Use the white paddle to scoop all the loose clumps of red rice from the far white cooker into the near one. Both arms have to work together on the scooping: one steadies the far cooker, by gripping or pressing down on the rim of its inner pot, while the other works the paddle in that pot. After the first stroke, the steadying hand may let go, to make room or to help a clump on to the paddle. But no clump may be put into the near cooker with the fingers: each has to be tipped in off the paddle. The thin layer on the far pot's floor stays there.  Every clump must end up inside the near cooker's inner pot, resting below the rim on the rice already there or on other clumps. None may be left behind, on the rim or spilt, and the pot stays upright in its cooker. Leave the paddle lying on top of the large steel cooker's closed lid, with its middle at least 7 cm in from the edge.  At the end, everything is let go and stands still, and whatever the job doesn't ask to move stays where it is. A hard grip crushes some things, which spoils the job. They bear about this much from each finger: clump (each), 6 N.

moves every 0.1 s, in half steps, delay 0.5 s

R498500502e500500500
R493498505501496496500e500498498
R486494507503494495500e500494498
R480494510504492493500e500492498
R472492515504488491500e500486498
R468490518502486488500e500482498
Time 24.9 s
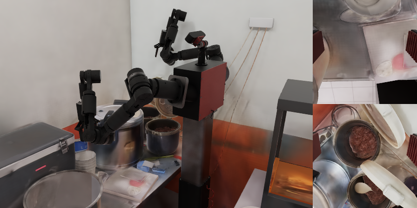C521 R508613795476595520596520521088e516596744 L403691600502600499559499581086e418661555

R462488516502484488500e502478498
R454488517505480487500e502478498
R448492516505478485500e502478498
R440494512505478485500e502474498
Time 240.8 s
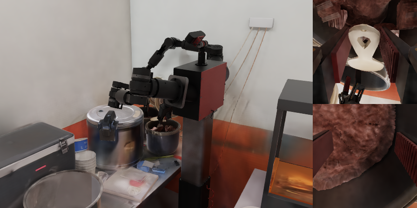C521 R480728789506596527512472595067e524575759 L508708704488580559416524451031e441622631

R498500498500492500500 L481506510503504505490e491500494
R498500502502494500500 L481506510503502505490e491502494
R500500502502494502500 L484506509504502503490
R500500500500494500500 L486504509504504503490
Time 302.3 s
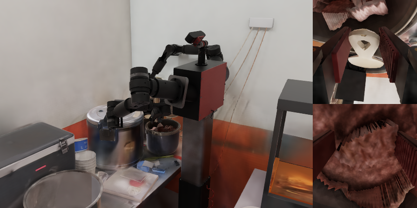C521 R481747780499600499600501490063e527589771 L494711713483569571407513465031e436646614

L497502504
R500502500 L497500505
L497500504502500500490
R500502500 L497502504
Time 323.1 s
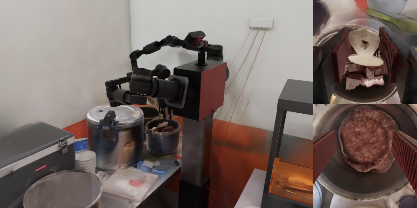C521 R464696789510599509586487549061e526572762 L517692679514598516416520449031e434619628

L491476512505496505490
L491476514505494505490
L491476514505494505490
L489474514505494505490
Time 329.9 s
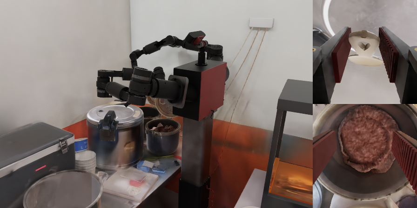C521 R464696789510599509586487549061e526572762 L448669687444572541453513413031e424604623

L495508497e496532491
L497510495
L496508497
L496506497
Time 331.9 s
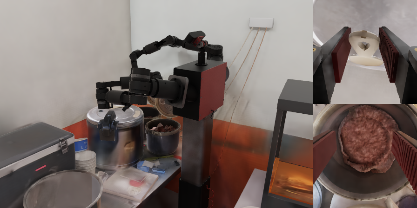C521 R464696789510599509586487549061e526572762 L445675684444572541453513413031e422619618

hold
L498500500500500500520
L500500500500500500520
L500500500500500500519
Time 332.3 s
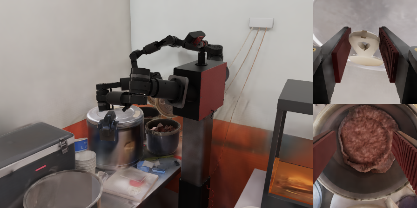C521 R464696789510599509586487549061e526572762 L444675684444572541452512413031e422621618

L500500500500502500508
hold
hold
hold
L502488500
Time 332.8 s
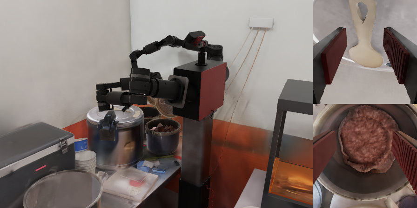C521 R464696789510599509586487549061e526572762 L444675684444572541452512413045e422621618

L502476498
L502470498
L502470498
L502480498e509514504
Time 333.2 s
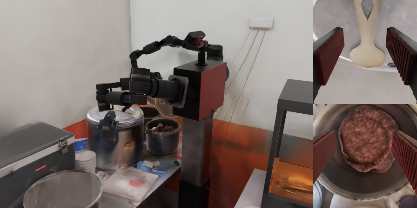C521 R464696789510599509586487549061e526572762 L445675684444572541452512413048e422621618

L504480499e513518505
L509478498
L510474500
L508472502
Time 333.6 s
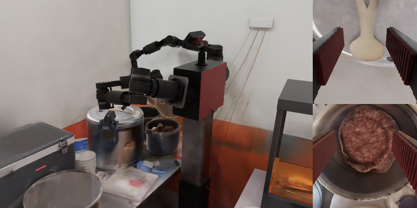C521 R464696789510599509586487549061e526572762 L444671684444572541452513413048e422620618

L508470502
L508470500e516504512
L508472500e518506512
L508478500
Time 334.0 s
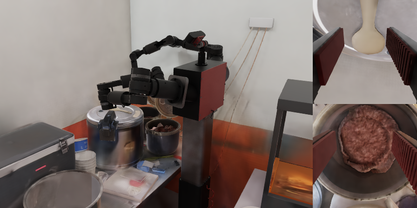C521 R464696789510599509586487549061e526572762 L446666683444572541452513413048e424621620

L504488501
L502496500
hold
hold
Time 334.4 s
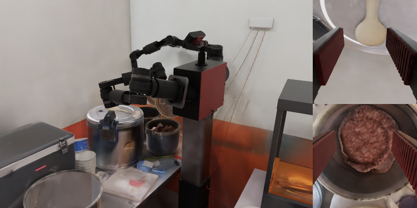C521 R464696789510599509586487549061e526572762 L447660683444572541452512413048e427619622

hold
hold
hold
hold
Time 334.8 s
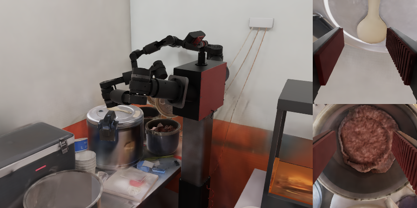C521 R464696789510599509586487549061e526572762 L448658683444572541452513413048e428619623

hold
hold
hold
hold
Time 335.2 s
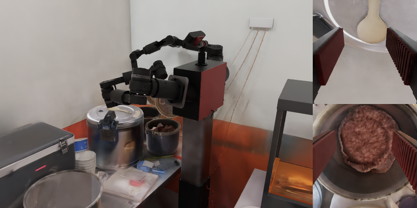C521 R464696789510599509586487549061e526572762 L448658683444572541452513413048e428619623

hold
hold
hold
hold
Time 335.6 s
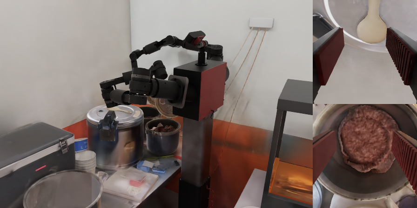C521 R464696789510599509586487549061e526572762 L448658683444572541452513413048e428619623

done
